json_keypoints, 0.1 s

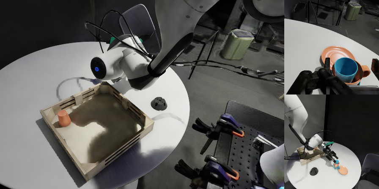R 633 -212 90, 0 -92 -39, -98 -8 20, 69. Camera 323 442 542, 30 -67 -68, -87 -48 10
{"arm": {"points": [633.7, -101.2, 137.0, 676.6, -208.0, 81.0, 590.0, -215.4, 99.2]}}

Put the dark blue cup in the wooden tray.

{"arm": {"points": [636.7, -106.4, 131.6, 679.9, -212.9, 75.1, 593.0, -220.6, 93.4]}}
